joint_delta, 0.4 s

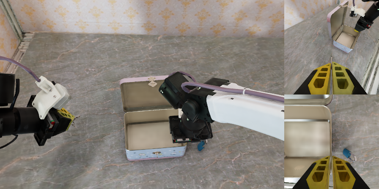R joints 42 96 63 -47 7 33, 257 -103 62, 20 2 -98, 15 -99 1, 2. L joints -1 49 38 -37 34 32, 232 195 170, 51 -60 -62, -76 -65 0, 0. Camera -98 -19 697, 62 6 -78, 7 -100 -2

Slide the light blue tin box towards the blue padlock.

R486530532503494470498 L500500500500500500499
